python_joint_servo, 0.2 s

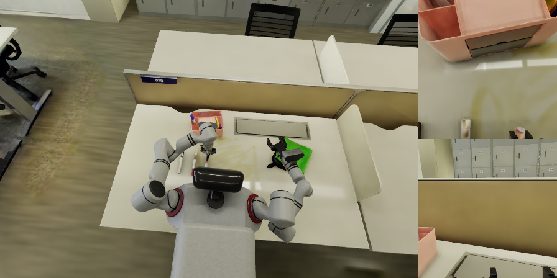R joints -9 121 -56 -104 -103 -61 120, 429 -316 160, 92 29 -27, 30 -95 0, 63. L joints -69 -109 108 76 134 104 -238, 362 49 58, 14 -1 -99, -5 -100 0, 12. Camera -191 26 1203, 49 2 -87, 8 -100 2
right.servo_j([-0.152, 2.104, -0.984, -1.821, -1.793, -1.056, 2.098])
right.gripper.move(0.063)
left.servo_j([-1.200, -1.910, 1.892, 1.331, 2.336, 1.810, -4.147])
left.gripper.move(0.012)

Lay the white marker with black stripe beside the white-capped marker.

left.servo_j([-1.222, -1.952, 1.894, 1.143, 2.337, 1.726, -4.090])
left.gripper.move(0.000)
